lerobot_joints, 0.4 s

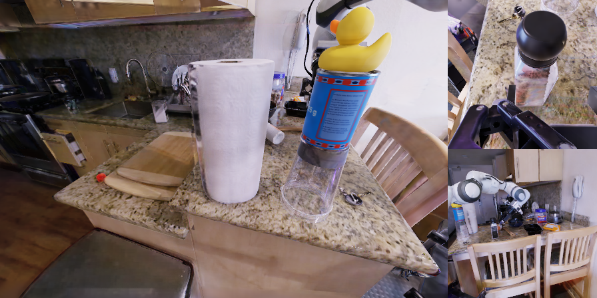R joints -11 39 -8 -65 33 64 32, 576 -27 126, -47 59 -66, 76 65 4, 80. Camera 328 543 303, 70 -49 -53, -58 -81 -2
{"j1.pos": -11.2, "j2.pos": 39.1, "j3.pos": -8.2, "j4.pos": -65.1, "j5.pos": 33.0, "j6.pos": 63.5, "j7.pos": 32.1, "grip.pos": 90}

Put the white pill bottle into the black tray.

{"j1.pos": -6.5, "j2.pos": 39.6, "j3.pos": -8.1, "j4.pos": -55.6, "j5.pos": 25.0, "j6.pos": 64.8, "j7.pos": 26.2, "grip.pos": 84}
